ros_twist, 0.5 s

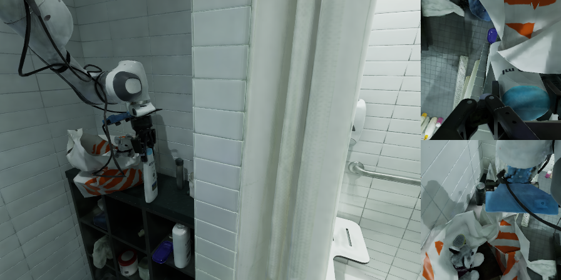R 587 -49 184, -2 -9 -100, 100 1 -2, 50. Camera -66 -422 502, 93 19 -33, 20 -98 1

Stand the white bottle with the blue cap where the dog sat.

twist: {linear: {x: 0.000, y: 0.000, z: 0.000}, angular: {x: -0.01, y: 0.00, z: 0.00}}
gripper: {position: 0.010}
